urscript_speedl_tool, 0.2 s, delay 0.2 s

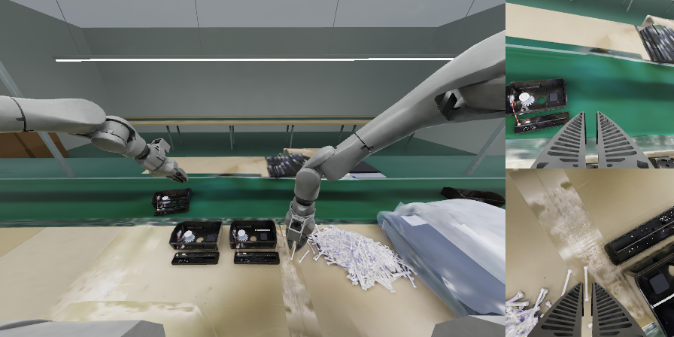R 165 556 379, -1 100 0, -87 -1 48, 14. L -333 368 596, 15 81 57, 98 -17 -3, 19. Base. Camera 595, 0 46 89, 100 0 0

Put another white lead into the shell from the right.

speedl(in_tool([0.001, -0.007, 0.025, 0.01, 0.01, 0.01]), a=5) # right
rq_move(223) # right
speedl(in_tool([0.000, 0.000, 0.000, 0.00, 0.00, 0.00]), a=5) # left
rq_move(212) # left
set_base([0.000, 0.000, 0.00])
